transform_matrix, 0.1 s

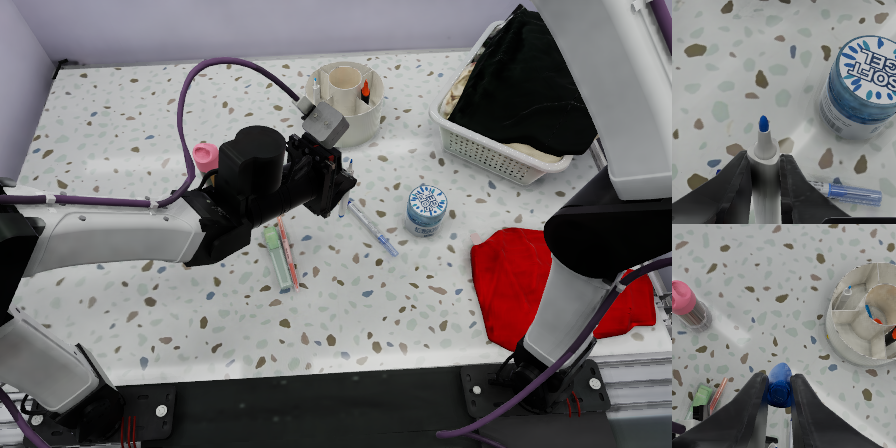R 344 -41 437, 71 53 -47, 61 -79 1, 12. L 295 -57 147, 60 -75 -28, -76 -64 9, 11. Camera -136 -21 718, 52 -2 -85, -6 -100 -1
right matrix: 0.362 0.609 0.706 0.344 0.292 -0.793 0.534 -0.041 0.885 0.013 -0.465 0.437; gripper: 0.012
left matrix: 0.244 -0.762 0.600 0.295 -0.156 -0.641 -0.751 -0.057 0.957 0.090 -0.275 0.147; gripper: 0.011

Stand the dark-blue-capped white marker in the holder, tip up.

right matrix: 0.406 0.535 0.741 0.410 0.257 -0.845 0.470 -0.044 0.877 0.000 -0.480 0.402; gripper: 0.000
left matrix: 0.213 -0.682 0.700 0.315 -0.147 -0.731 -0.667 -0.042 0.966 0.040 -0.256 0.143; gripper: 0.000
